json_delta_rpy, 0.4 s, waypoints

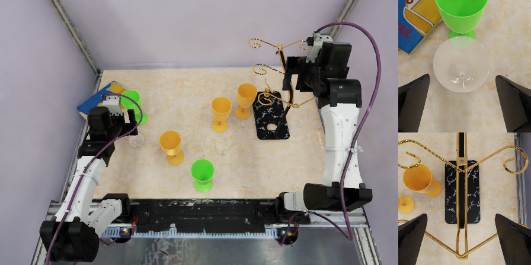R 364 -322 356, 83 0 -55, 0 -100 0, 86. L 311 304 184, 87 0 -50, -1 -100 0, 85. Camera -162 -15 954, 48 3 -87, 1 -100 -3

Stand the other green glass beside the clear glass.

{"right": {"position": {"x": -0.1, "y": 0.0, "z": -0.2}, "rotation": {"roll": 0.0, "pitch": 0.0, "yaw": 0.1}, "grip": 1.00}, "left": {"position": {"x": -108.6, "y": -75.3, "z": 19.9}, "rotation": {"roll": 1.7, "pitch": 5.1, "yaw": -25.3}, "grip": 0.99}}
